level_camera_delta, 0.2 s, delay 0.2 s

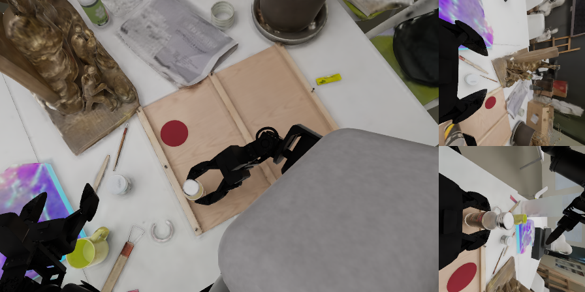R -72 775 77, -78 50 -39, -45 0 90, 52. L -346 648 76, -15 58 80, 98 -2 20, 92. Camera 898, 0 97 26, 100 0 0

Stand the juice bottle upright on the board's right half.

R500472501501500500479
